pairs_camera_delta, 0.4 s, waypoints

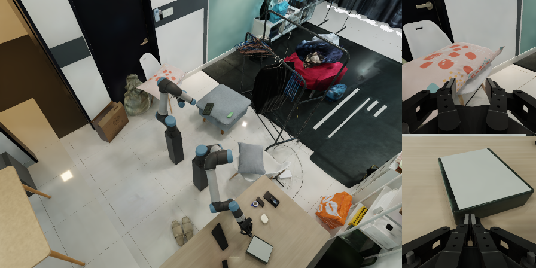R 389 797 1823, 49 86 13, -78 51 -38, 1. L -289 -514 2914, -22 -61 76, 97 -5 24, 43. Camera 2728, 0 -60 -80

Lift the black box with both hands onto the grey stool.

R: position x=+24 y=+3 z=-2 rotation rx=+0.0 ry=+1.0 rz=+1.3 grip=-1 | L: position x=+0 y=+0 z=+0 grip=-1
